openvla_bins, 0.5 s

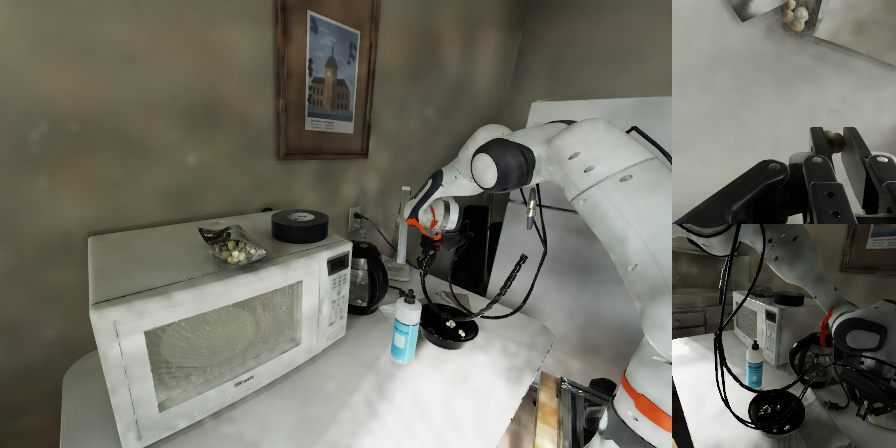R 346 195 1094, -8 94 33, -69 18 -70, 15. Camera 573, 5 -95 -30

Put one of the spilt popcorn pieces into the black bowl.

128 128 128 126 128 128 44
